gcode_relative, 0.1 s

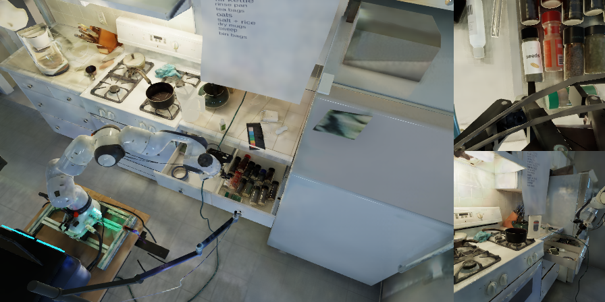R 455 -630 186, 34 -11 -93, -5 -99 9, 42. Camera -294 -975 1638, 52 22 -82, 39 -92 0

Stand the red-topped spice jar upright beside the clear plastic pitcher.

G91 G1 X2.0 Y-4.8 Z-10.1 A0.2 B-0.1 C0.0 S41.4
